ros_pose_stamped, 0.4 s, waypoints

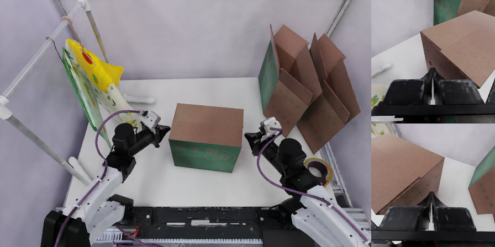R 264 -161 211, 85 51 -16, 51 -86 -1, 0. L 292 142 212, 71 -68 -16, -69 -72 1, 0. Camera -147 24 953, 53 5 -85, 3 -100 -5
right_pose: {position: {x: 0.2636, y: -0.1607, z: 0.2112}, orientation: {x: -0.735, y: -0.200, z: -0.625, w: 0.175}}
right_gripper: {position: 0.0000}
left_pose: {position: {x: 0.2918, y: 0.1424, z: 0.2122}, orientation: {x: 0.708, y: -0.278, z: 0.601, w: 0.245}}
left_gripper: {position: 0.0000}

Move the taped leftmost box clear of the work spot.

right_pose: {position: {x: 0.2593, y: -0.1407, z: 0.2177}, orientation: {x: -0.732, y: -0.198, z: -0.630, w: 0.170}}
right_gripper: {position: 0.0003}
left_pose: {position: {x: 0.2844, y: 0.1215, z: 0.2133}, orientation: {x: 0.709, y: -0.275, z: 0.602, w: 0.242}}
